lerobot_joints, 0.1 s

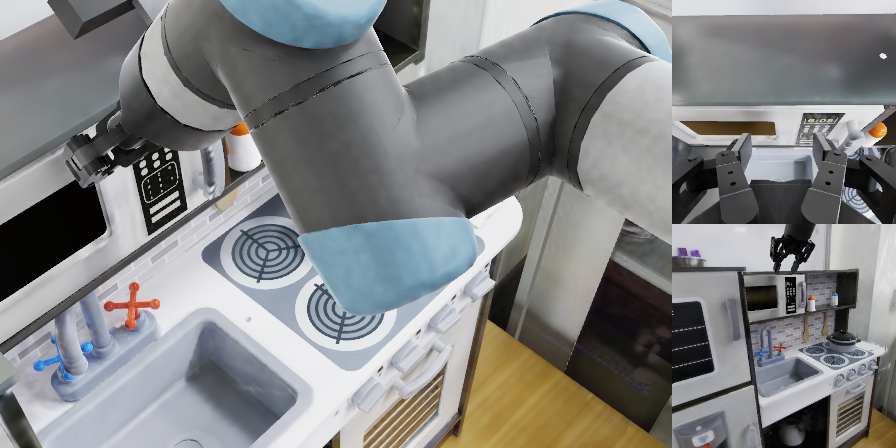R joints -196 -96 106 -140 -82 -10, 600 4 371, 64 -3 -76, -6 -100 -1, 55. Camera 197 260 782, 43 -52 -74, -77 -63 0
{"j1.pos": -196.0, "j2.pos": -95.6, "j3.pos": 106.1, "j4.pos": -139.7, "j5.pos": -81.6, "j6.pos": -9.8, "grip.pos": 64}

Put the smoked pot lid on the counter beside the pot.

{"j1.pos": -205.1, "j2.pos": -98.2, "j3.pos": 113.1, "j4.pos": -143.6, "j5.pos": -77.8, "j6.pos": -14.6, "grip.pos": 64}
